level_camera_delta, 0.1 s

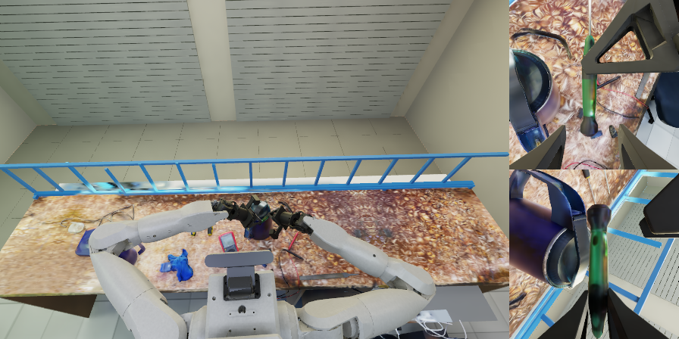R 63 1019 540, -64 59 49, -54 -80 26, 15. L -3 1001 509, 67 73 15, 47 -26 -84, 43. Camera 1352, -1 78 63, 100 2 0

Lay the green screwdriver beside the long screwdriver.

R500500500500500500485 L510510504500499500499
